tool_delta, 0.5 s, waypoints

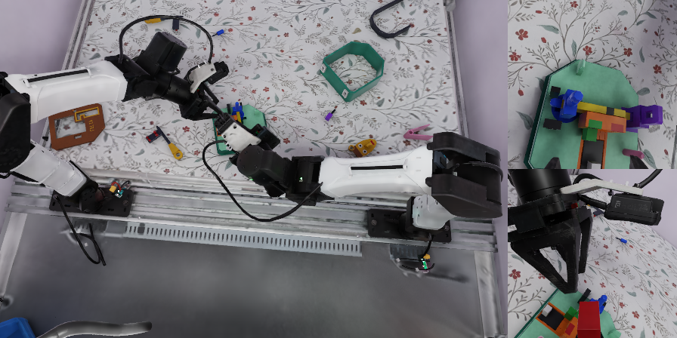R -31 690 324, -45 34 82, 73 -40 56, 5. L -90 747 402, 72 69 -1, 28 -31 -91, 43. Camera 854, 0 95 31, 100 -1 0

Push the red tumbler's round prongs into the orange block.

R519540520475520462495 L529514476477489449501
